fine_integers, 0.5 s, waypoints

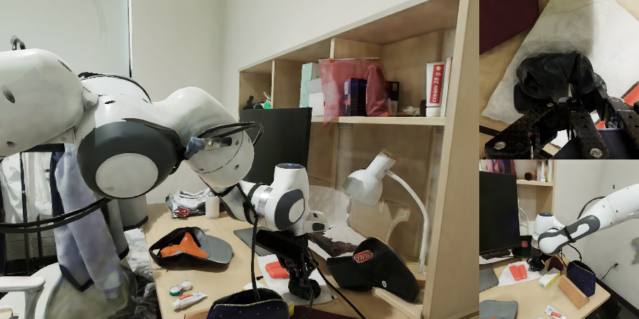R 790 44 24, 19 6 -98, -17 98 3, 20. Camera 234 -495 472, 54 83 -14, 84 -55 2
78993,4397,2420,-2519,29311,657,2031

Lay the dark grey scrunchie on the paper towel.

79664,4299,2131,-2601,29235,217,4009
